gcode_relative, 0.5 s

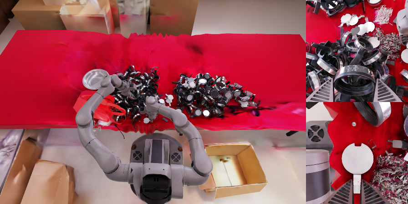R 536 56 17, 1 0 -100, 100 -2 1, 12. L 676 203 225, 28 -37 -89, -95 0 -31, 72. Camera -147 3 1425, 53 3 -85, 5 -100 0

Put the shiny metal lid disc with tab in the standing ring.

T1 G91 G1 X-11.3 Y-9.4 Z22.1 A0.0 B0.0 C0.0 S6.0
T2 G91 G1 X0.0 Y0.0 Z0.0 A0.0 B0.0 C0.0 S63.0
